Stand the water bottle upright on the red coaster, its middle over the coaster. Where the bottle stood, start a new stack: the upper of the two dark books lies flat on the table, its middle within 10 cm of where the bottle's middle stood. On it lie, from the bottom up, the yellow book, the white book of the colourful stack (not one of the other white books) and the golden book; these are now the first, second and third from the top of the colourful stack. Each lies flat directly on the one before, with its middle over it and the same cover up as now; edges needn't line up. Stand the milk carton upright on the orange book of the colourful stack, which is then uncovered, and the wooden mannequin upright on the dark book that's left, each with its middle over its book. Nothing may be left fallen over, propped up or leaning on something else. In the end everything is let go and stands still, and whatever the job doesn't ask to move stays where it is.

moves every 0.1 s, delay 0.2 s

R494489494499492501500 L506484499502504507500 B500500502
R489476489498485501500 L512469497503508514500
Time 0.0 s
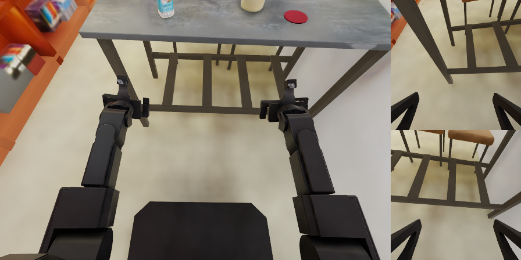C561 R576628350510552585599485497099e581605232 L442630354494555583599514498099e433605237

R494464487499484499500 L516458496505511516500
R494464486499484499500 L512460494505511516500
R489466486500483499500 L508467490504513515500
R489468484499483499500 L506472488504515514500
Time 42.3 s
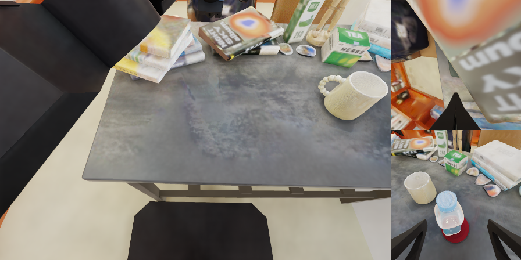C562 R643559297467551580593501537083e638488203 L510583398505588547493547412000e465527316

L501503499
L501503499
L501502499
L501502499
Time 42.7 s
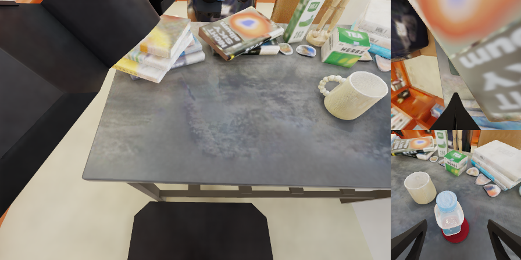C562 R643559297467551580593501537083e638488203 L509583398503588547492548412000e464527316

L501502499
L501502499
L501502499
L501502499
L501502499
L501502499
L500502499
hold
R485491503503496495500 L500489503505500499500
R471481506507491489500 L500478506510500499500
R459473508510488489500 L502474506513502497500
R461473509510490489500 L504480502513502497500
R470482505507493492500 L504490499509502498500
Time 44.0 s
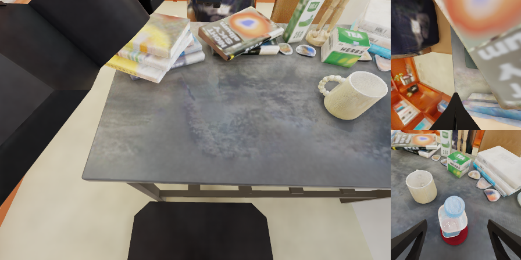C562 R637554299468550581589487544083e637487201 L508572402503580559493559420000e459528316

R468487507506493493500 L504488499508502498500
R467491511507494490500 L501484503510500499500
R462490513507493492500 L499486503510500499500
R459495515506493493500 L498488502510500499500
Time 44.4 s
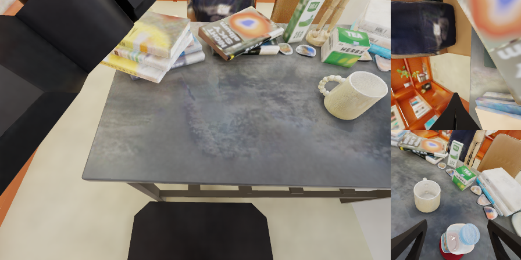C562 R628550302469547582583472548083e636487198 L510564403506572570494570429000e453530316

R459499519507494492500 L498488502510500499500
R457500518506494493500 L498488502509501499500
R457501518505494493500 L499490502508501500500
R460502519506495493500 L498492502508500500500
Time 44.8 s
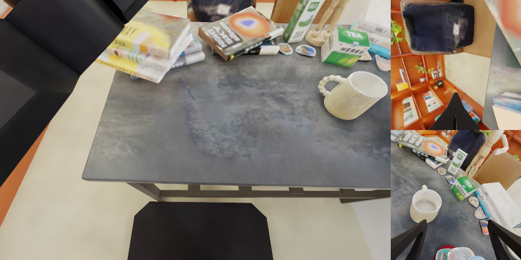C562 R615549310472544585575456548083e639492202 L510553405507558581496582442000e449531316

R460504519506495494500 L499494501507500500500
R460506518504496495500 L498501499503500501500
R461506519504496494500 L498508499
R461506519505496494500 L497510499
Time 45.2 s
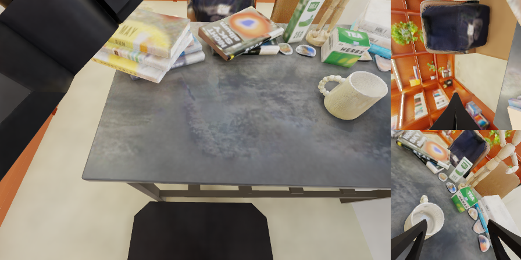C562 R605551317474542587569445547083e643498210 L510547407508549587497587451000e448531315

R462506519504497494500 L497510499
R462509517503497494500 L497510499
R463508517504497495500 L497510499
R464510517503497494500 L498510499
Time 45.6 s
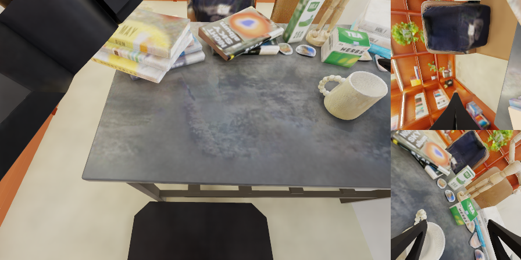C562 R591553327479538590560432543083e646510226 L510547407508549587496587451000e448531315

R464510518503497493500 L498507499
R465509518503498494500 L499503500
R468510519503498494500
R468511519503497493500
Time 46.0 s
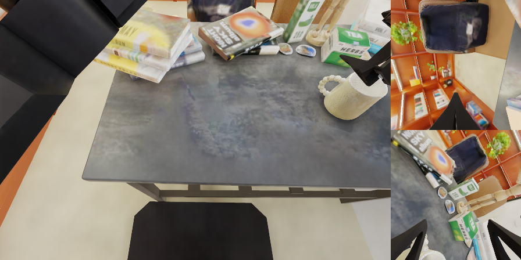C562 R579556334481537591551425541083e645520240 L510549406507550586496587450000e447532315

R471513520502498493500e486532535
R470512520503498493500e484530533
R471512519504497493500
R471517517502496492500
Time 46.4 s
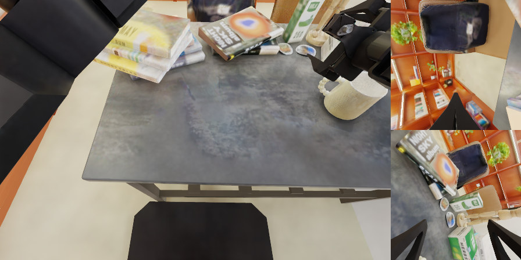C562 R565559342481532593540416537083e640533256 L510549406507550586496587450000e447532315

R472519515502496491500
R470516516503494491500
R472516514503494491500
R473518513504493491500
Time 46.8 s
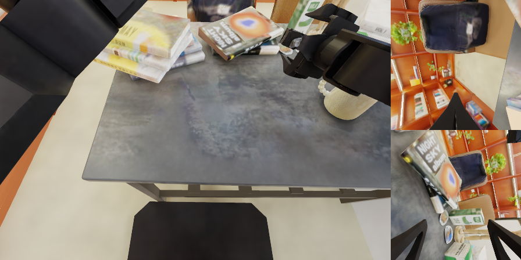C562 R554565346479532593527411537083e634540267 L510549406507550586496587450000e447532315

R471521510503491490500
R478519508502493492500
R480516508503493494500e487511512
R482515507503493493500
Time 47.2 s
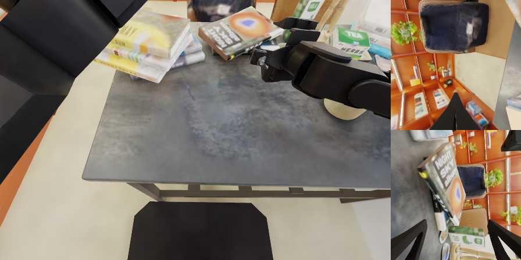C562 R542573351471530591509406534083e626545276 L510549406507550586496587450000e447532315

R483517505501494494500
R485515503501495495500
R489513503501496496500
R490510504501496496500
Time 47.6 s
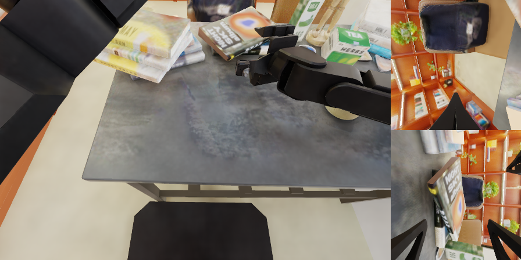C562 R536577352466529590499405530083e623547279 L510549406507550586496587450000e447532315

R492508503501497497500
R493505503502498498500
R493505503501498498500 Le498496500
R493506503501498497500 Le498495500
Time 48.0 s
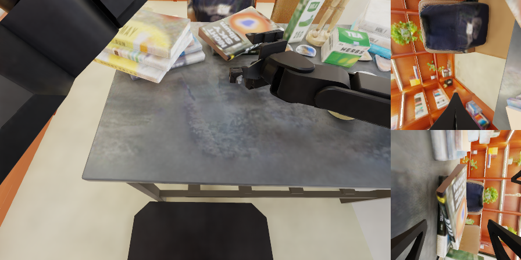C562 R532580353463529588493404528083e621548281 L510549406507550586496587450000e447532315

R493505503502498497500 L499497500
R495503503 L500493501
R497502502 L500493501
R498501502 L501494501
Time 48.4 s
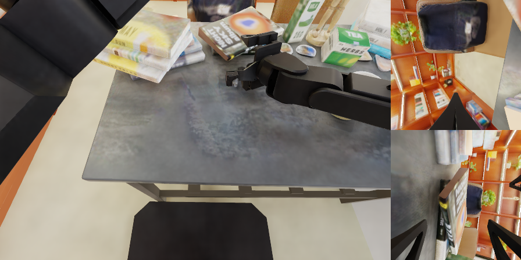C562 R530582354461528588490404526083e619549283 L509551406506550586495586450000e447532315

R498501501 L500494501
R498501501 L500496501
L500496501
L500496500
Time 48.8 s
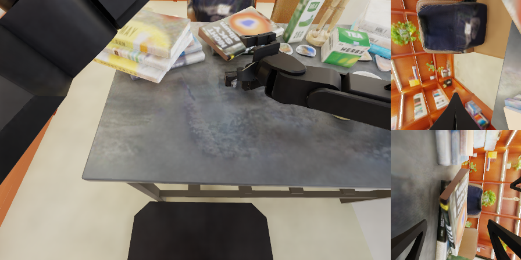C562 R530582354461528588490404526083e619549283 L510551406507550586496586450000e447532315

L500495500
L500496501
L500496501
L500495501
L500495501
L501496500
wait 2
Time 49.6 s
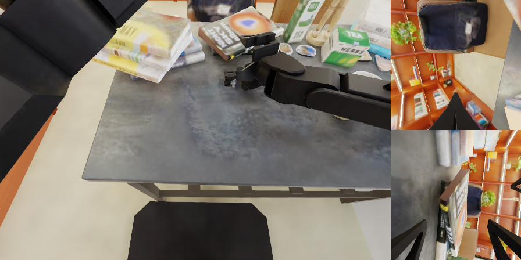C562 R529582354461528588489404526083e618549283 L509550406507550586496587450000e447532315

hold
R499507509500500500460
R498514517500500500460
R500513514499501500474
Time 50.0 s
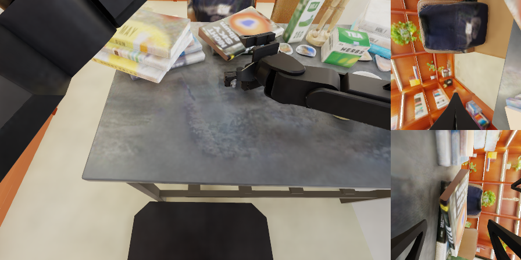C562 R529583355460528587489404526068e618550284 L509550406507550586496587450000e447531315

R501512511499501500494
R500512511
R500512510
R499510508
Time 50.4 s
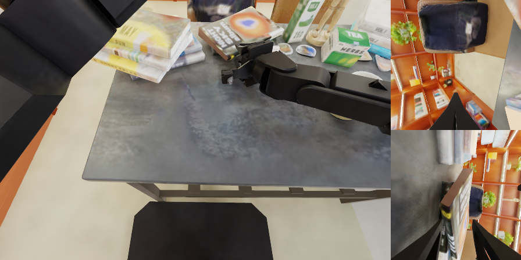C562 R528586360460528588489404525041e615551286 L509550406507550586496587450000e447531315

R500509508
R499508507
R499505503
R500504503
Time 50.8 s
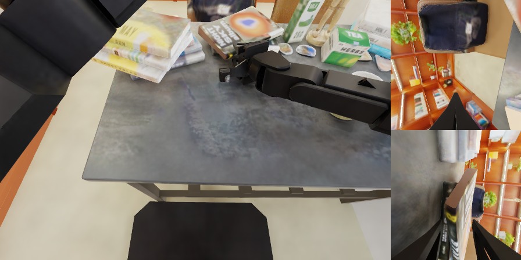C562 R528588364461528588489404526041e613552287 L509550406507550586496587450000e447531315

R499504505
R498504507
R497502506
R499500504
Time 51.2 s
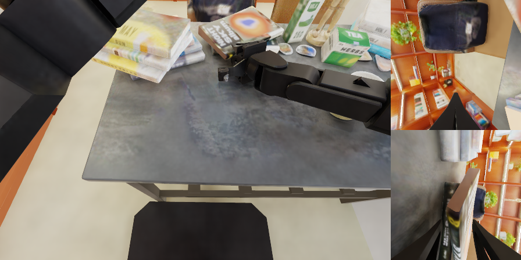C562 R527590366461529587489404526041e612553288 L509550406507550586496587450000e447531315

R500499502
hold
hold
hold
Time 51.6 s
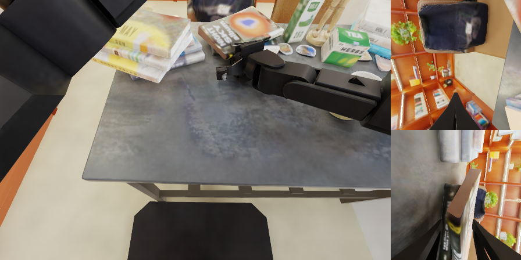C562 R526590367461529587489404526041e611553289 L509550406507550586496587450000e447531315

R501499500500500500460
R501500500500500500460
R501501500500500500473
R501503499499500500474
R501503499499500500474
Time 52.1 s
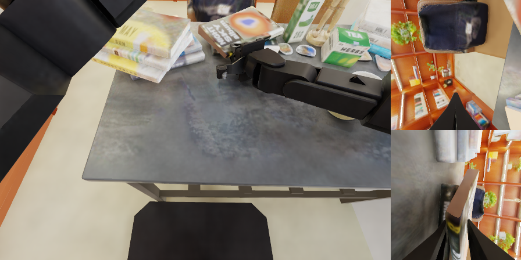C562 R526589367460528588489404525027e611553289 L509550406507550586496587450000e447531315

R502490496507500503490
R504478493514500506490
R505476486512500507477
R506473482510500506480
